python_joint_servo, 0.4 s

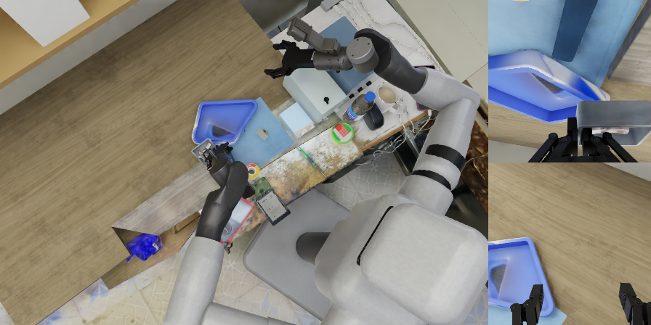R joints -6 62 18 -121 75 58 -10, 471 -334 225, 80 21 -57, 25 -97 0, 72. L joints -89 18 107 -88 40 -20 -46, 488 -58 64, 40 -31 -86, 35 92 -17, 4. Camera 288 112 1173, 9 -16 -98, -84 -54 1
right.servo_j([-0.103, 1.074, 0.321, -2.120, 1.315, 1.008, -0.167])
right.gripper.move(0.072)
left.servo_j([-1.551, 0.319, 1.873, -1.536, 0.690, -0.343, -0.806])
left.gripper.move(0.004)

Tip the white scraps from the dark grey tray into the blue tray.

left.servo_j([-1.534, 0.287, 1.856, -1.480, 0.678, -0.350, -0.772])
left.gripper.move(0.000)
